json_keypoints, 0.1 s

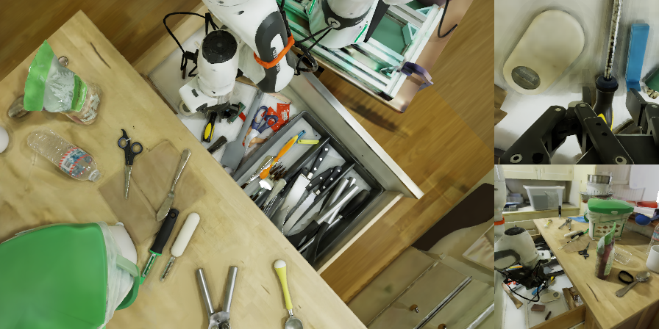R 399 -155 -166, 26 0 -97, -30 95 -8, 42. Camera 495 23 771, -3 -2 -100, -53 85 0
{"arm": {"points": [367.9, -155.5, -50.3, 408.2, -184.8, -163.8, 389.5, -125.8, -168.7]}}

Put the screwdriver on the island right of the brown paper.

{"arm": {"points": [373.1, -156.9, -59.4, 414.1, -186.7, -172.5, 395.3, -128.0, -177.8]}}
